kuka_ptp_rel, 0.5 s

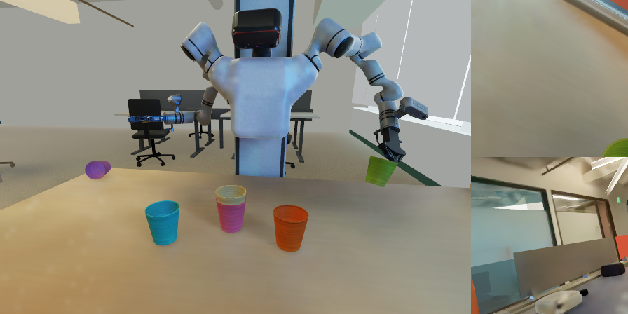R joints -77 107 -106 -66 -145 77 209, -57 -549 230, 63 -77 2, -76 -63 -17, 63. L joints 62 -65 110 82 4 52 -76, 82 434 124, 76 -16 -63, 17 -89 43, 2. Camera 835 38 341, -95 -15 -28, -15 99 0

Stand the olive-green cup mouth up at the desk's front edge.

R: GRIP(63.9)
L: PTP_REL {A1 13.27, A2 4.25, A3 1.82, A4 -2.12, A5 -12.07, A6 -5.13, A7 10.42}
L: GRIP(0.0)
